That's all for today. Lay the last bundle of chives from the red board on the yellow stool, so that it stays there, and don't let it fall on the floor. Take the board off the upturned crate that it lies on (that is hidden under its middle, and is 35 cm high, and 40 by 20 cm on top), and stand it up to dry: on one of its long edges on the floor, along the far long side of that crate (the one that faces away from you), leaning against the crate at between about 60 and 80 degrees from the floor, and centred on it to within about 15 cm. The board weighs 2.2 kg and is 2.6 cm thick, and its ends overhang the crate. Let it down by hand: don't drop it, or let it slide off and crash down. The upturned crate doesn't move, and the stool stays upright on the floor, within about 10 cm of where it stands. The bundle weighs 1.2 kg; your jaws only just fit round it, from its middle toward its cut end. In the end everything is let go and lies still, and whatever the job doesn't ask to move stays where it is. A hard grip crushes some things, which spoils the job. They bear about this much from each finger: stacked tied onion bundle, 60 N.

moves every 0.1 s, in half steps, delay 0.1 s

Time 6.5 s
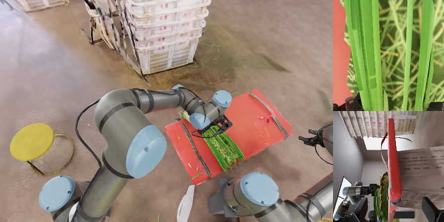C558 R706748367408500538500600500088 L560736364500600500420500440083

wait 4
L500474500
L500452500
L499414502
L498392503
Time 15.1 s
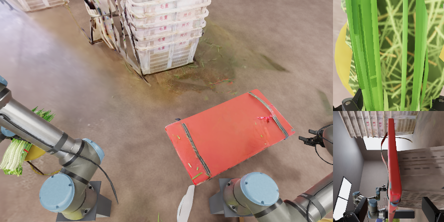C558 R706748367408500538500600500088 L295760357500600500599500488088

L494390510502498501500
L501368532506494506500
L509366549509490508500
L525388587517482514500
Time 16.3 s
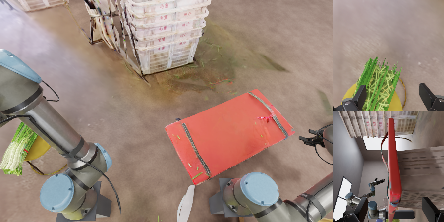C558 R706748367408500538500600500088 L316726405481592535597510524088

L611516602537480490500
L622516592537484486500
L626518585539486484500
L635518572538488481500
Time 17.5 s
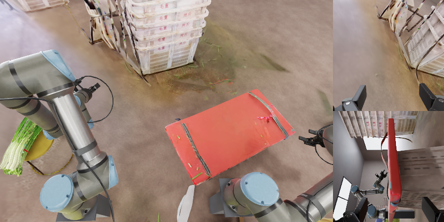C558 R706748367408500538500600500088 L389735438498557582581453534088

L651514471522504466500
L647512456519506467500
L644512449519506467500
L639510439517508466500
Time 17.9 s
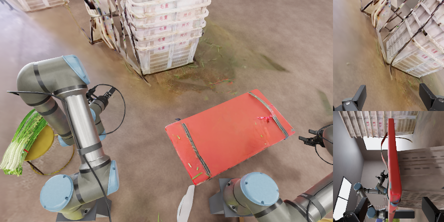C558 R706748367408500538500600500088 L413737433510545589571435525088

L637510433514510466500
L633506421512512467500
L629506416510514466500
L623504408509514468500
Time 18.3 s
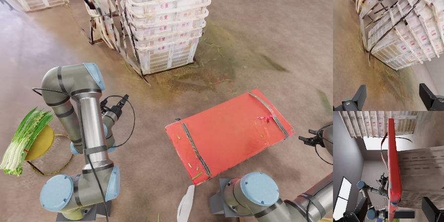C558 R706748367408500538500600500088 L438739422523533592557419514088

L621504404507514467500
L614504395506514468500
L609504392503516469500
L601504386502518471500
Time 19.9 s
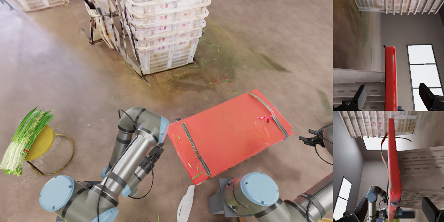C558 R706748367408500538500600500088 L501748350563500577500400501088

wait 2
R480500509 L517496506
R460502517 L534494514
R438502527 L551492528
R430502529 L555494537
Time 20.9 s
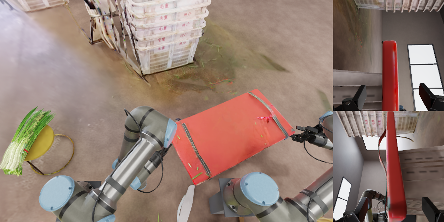C558 R690749374408500538500600500088 L512747358563501578500400501088

R476500511 L514498519
R491498506 L507498507
L502498501
hold
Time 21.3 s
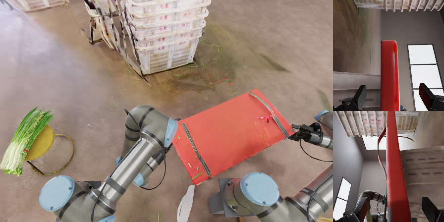C558 R684749376408500538500600500088 L516747362563501578500400501088

hold
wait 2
R500500500500500500460 L500500500501500498460
R500500500500500500460 L500500500500500500460
R500500500500500500460 L500500500500500500460
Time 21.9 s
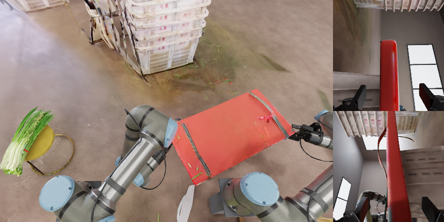C558 R684749376408500538500600500087 L516747362563500578500400501088

R500500500500500500460 L498502499500500500460
R500500500500500500460 L500500500502500501460
R500500500500500500460 L500500500500500500460
R500500500500500500467 L500500500500500500464
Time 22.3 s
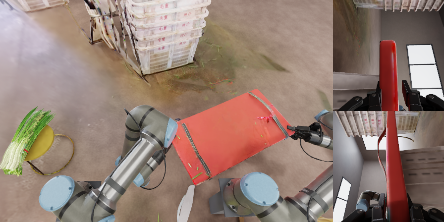C558 R685749376408500538500600500032 L516747362563500578500400500032

R498500499500500500470 L500498500501500498473
R498500499500500500470 L500498500500500500473
R500500500500500500470 L500498500500500500473
hold
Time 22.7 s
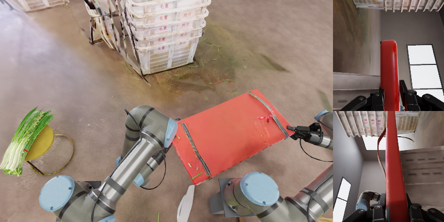C558 R684749376408500538500600500031 L516747362563500578500400500028

hold
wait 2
R499482502 L499480502
R497462505 L498462506
R491434525496500500490 L493440526498500499490
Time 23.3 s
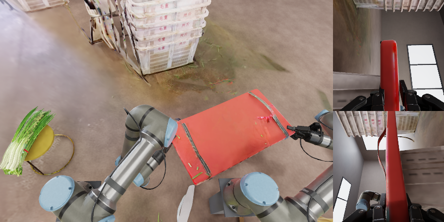C558 R684747376408500538500600500031 L516745362563500578500400500028

R486422544494500498490 L487436546495500497490
R478416564479500492490 L480460565479502492490
R475420572469500485490 L477492573466502486490
R472430577458500480490 L479524574457502482490
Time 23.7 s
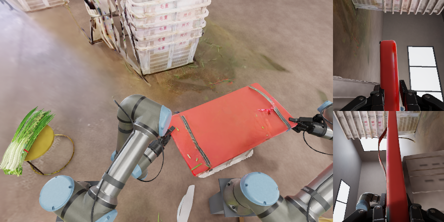C558 R682734384408506538503600492031 L513737371563504577497400508028

R475440577458502480490 L482536569458502480490
R471456579455502481490 L482550565456502479490
R471464583455502481490 L482556565456502479490
R467478588455502481490 L485566561456502479490
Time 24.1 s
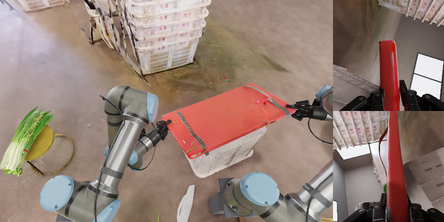C558 R677724399410527534515593466031 L509744383565517574485408535028

R466484590458502480490 L487572558458502480490
R467498593458502480490 L488584552458502480490
R466504594457502482490 L490588548457502482490
R466518594455502481490 L493596541455504481490
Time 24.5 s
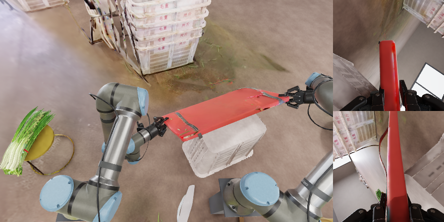C558 R671722415415547525525577442031 L507757394569528567474423558028

R464528593455502481490 L494600536455502481490
R465542589456502479490 L496608526456502479490
R466546587458502480490 L498608522456502479490
R468560579458502480490 L501612513456502479490
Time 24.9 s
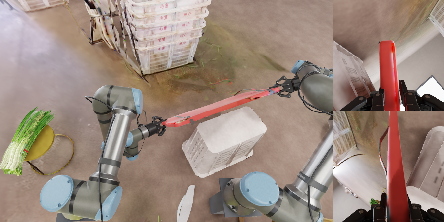C558 R665727432422562510533554423031 L506776401574536557467446577028

R470566576457502482490 L504612505457502482490
R477574559465502485490 L506610499465502485490
R481578545473502490490 L504602498474502488490
R490572522487502494490 L503586495485502493490
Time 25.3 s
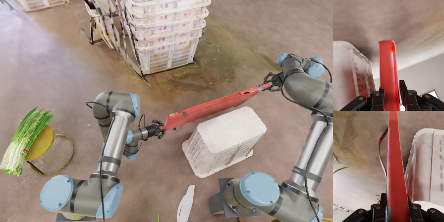C558 R660737444429571496537531412031 L506793402578541547463468587028

R493566515492500497490 L502572494490500496490
R498538503 L502542494
R498518503 L500520496
hold
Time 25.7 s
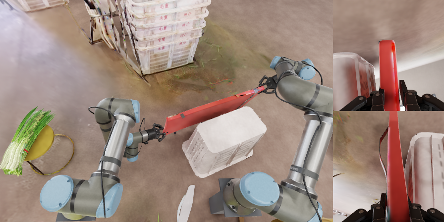C558 R659749447431572491537524410031 L507807402580541544463476590028

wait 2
R504514490503500502490 L503514492502500501490
R510528480508500503490 L506526487506500502490
R515540469510500504490 L507536481511500505490
R513538468512500503490 L508534484512500503490
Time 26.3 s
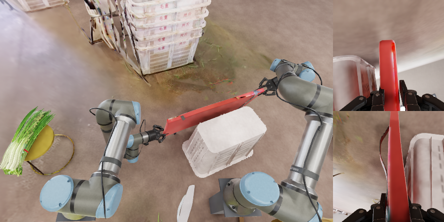C558 R660751445431572492537526411031 L507809400579541545463475589028

R510530473510500504490 L507528485511500505490
R510522478510500504490 L505522489508498503490
R507514485505498503490 L504512493508500503490
R507514485505500503490 L500512496
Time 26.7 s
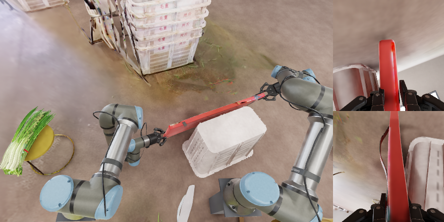C558 R662758440429570497537533413030 L508815398578540548463467587028

R506512490 L501508498505500503490
R506514487504500500490 L500508496
R504506493 L501504498
R502504494
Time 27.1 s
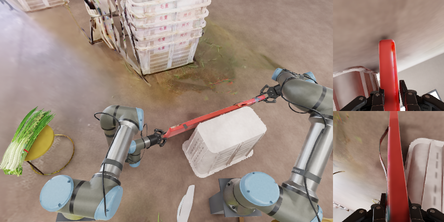C558 R663760438428570498537535414030 L509816397577540549463465586028

hold
hold
R502498501502500501540 L500498500503500499540
R502498501502500501540 L500498500503500499540
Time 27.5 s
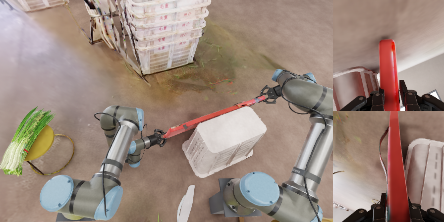C558 R663761437428570498537536414030 L509817397577540549463465586028

R500498500500500500540 L500498500501500498540
R500500500500500500540 L501504498498500499540
R500500500500500500536 L500504500498500499540
R500500500500500500522 L498502499500500500527
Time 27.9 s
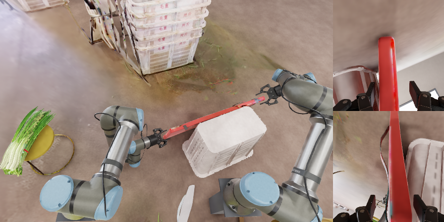C558 R663760438428570498537536414072 L509816397578539549463464586067

R500500500500500500509 L498502499499500502515
hold
hold
hold
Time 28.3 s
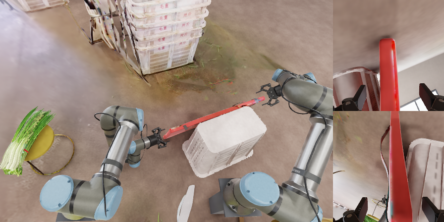C558 R663760438428570498537536414088 L509817397578540549464465586088

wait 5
R516486501 L483492489
R532470499 L468482480
R545442493 L446468466
R544430487 L438460460
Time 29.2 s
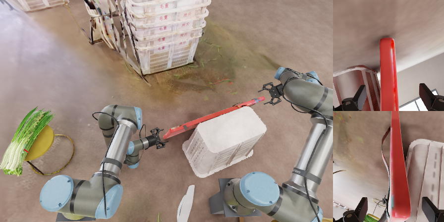C558 R665757438428569499537536414088 L506815395578540549464464586088

R535414482 L437448462
R526412478 L445440467
R516418475 L457436475
R512428477 L466440478
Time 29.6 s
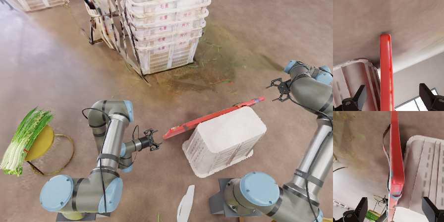C558 R672742434428569499537536414088 L495805388578540549464464586088

R507460485 L481464488
R504484493 L493486496
hold
hold
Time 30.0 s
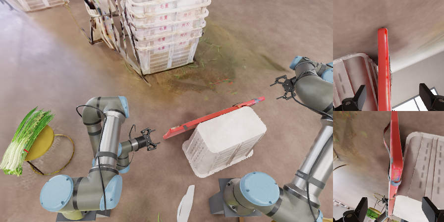C558 R673735432428569499537536414088 L491799386578539549464464586088

hold
hold
hold
hold
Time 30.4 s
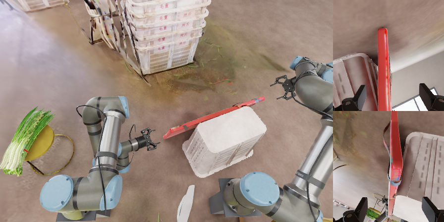C558 R673735432428569499537536414088 L491799386578539549464464586088

hold
hold
hold
hold
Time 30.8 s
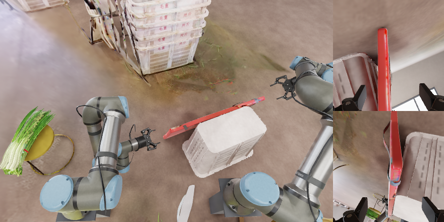C558 R673735432428570499537536414088 L491799386578539549464464586088

hold
hold
hold
hold
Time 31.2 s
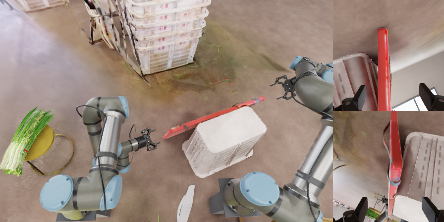C558 R673735432428569499537536414088 L491799386578540549464464586088

done
